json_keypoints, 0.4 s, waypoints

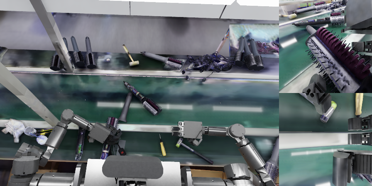R 316 -298 109, 7 -3 -100, -57 -82 -2, 47, tips -59 -63 139, -70 -116 136, -46 -136 136, -6 -90 64. L 342 174 63, 62 -6 -78, -12 -99 -2, 79, tips -58 68 138, -81 169 130, -46 169 130, -11 105 33. Camera -14 -9 1227, 48 -1 -87, 3 -100 2
{"right": {"points": [307.7, -294.8, 228.9, 335.2, -270.4, 109.8, 297.3, -325.6, 108.6], "thumb": [-58.8, -62.5, 139.0], "index": [-69.7, -116.1, 136.3], "middle": [-46.4, -135.7, 135.8], "ring": [-5.6, -90.2, 64.4]}, "left": {"points": [267.8, 182.0, 157.6, 335.6, 125.3, 62.5, 347.9, 223.7, 64.4], "thumb": [-57.8, 68.0, 138.4], "index": [-81.3, 169.4, 130.3], "middle": [-46.0, 169.3, 129.8], "ring": [-11.0, 104.9, 32.6]}}

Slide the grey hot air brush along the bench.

{"right": {"points": [307.6, -294.7, 228.7, 335.8, -269.3, 109.6, 296.4, -326.7, 108.4], "thumb": [-58.8, -63.3, 138.5], "index": [-69.6, -116.0, 136.3], "middle": [-46.4, -135.6, 135.8], "ring": [-5.6, -90.0, 63.9]}, "left": {"points": [265.0, 178.3, 155.3, 334.2, 136.8, 59.9, 342.2, 206.3, 61.1], "thumb": [-57.9, 68.1, 138.4], "middle": [-45.9, 169.1, 129.8], "ring": [-11.2, 104.9, 32.3]}}
